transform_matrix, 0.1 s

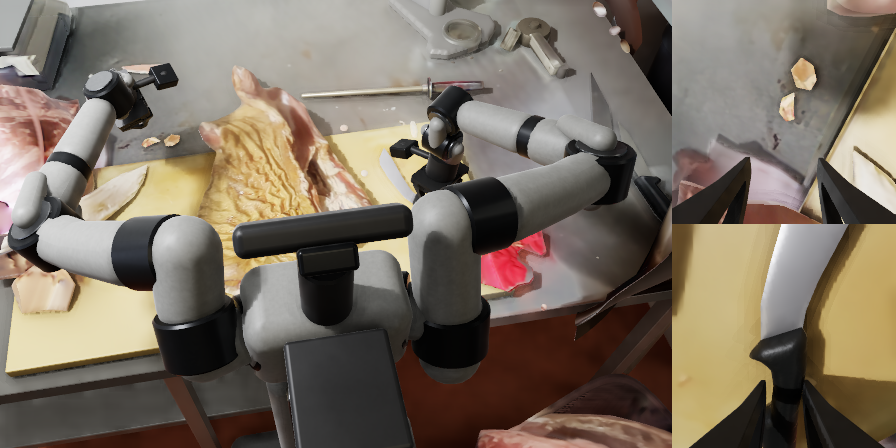R 360 -260 51, -8 9 -99, 61 -78 -12, 24. L 613 296 131, 41 -7 -91, -86 -36 -36, 43. Camera -364 48 1040, 58 -9 -81, -16 -99 0
right matrix: 0.786 0.613 -0.081 0.360 0.618 -0.781 0.087 -0.260 -0.009 -0.119 -0.993 0.051; gripper: 0.024
left matrix: 0.304 -0.860 0.410 0.613 -0.929 -0.363 -0.073 0.296 0.211 -0.358 -0.909 0.131; gripper: 0.043

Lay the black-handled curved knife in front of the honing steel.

right matrix: 0.766 0.641 -0.049 0.379 0.643 -0.762 0.070 -0.271 0.008 -0.085 -0.996 0.090; gripper: 0.000
left matrix: 0.304 -0.860 0.410 0.613 -0.929 -0.363 -0.072 0.296 0.211 -0.359 -0.909 0.131; gripper: 0.044
